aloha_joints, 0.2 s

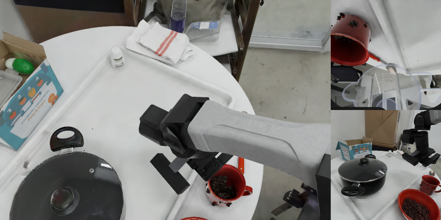R joints -3 112 85 -71 31 -71, 316 -137 164, -15 -51 -85, 95 -32 3, 69. Camera 268 206 776, 27 -45 -85, -85 -52 0
[-0.045, 1.961, 1.485, -1.242, 0.539, -1.242, 0.94]

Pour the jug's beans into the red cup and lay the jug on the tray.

[-0.153, 2.197, 1.787, -1.261, 0.257, -1.275, 0.60]
